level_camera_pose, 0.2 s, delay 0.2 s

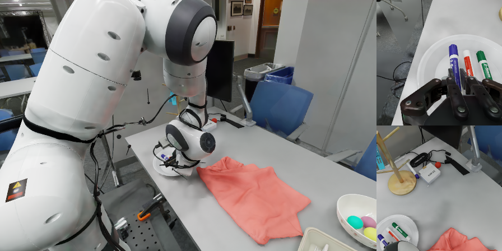R -124 588 695, -49 67 56, 75 0 66, 17. Camera 639, -3 49 87, 100 6 0
R469647424451567556575500566017

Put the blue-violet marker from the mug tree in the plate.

R469648424451567556575500566000
